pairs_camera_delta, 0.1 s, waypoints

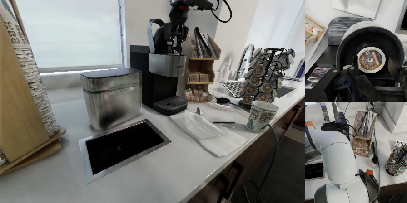R 98 -235 549, -5 90 44, -75 25 -61, 52. Camera 329, 4 -91 -42

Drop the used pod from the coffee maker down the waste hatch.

position x=-1 y=+10 z=+8 rotation rx=+0.1 ry=+0.8 rz=+0.8 grip=+1
